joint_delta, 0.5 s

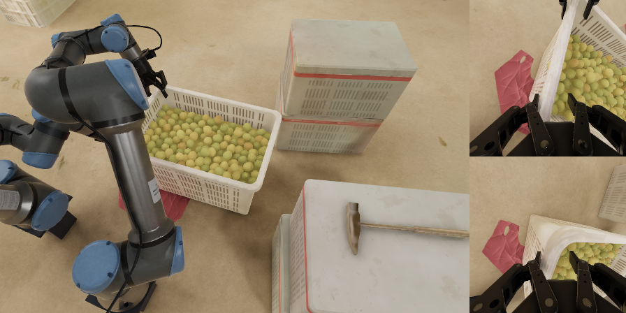R joints -53 -130 -66 -97 73 22, 572 143 277, -1 -47 -88, 51 -76 40, 56. L joints -96 -65 -156 -20 80 -35, 354 80 283, 51 -12 -85, 52 -75 41, 56. Camera 42 -585 1073, 48 32 -82, 56 -83 0

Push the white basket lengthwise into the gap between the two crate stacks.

R497508490505498497501 L493498505498503495500
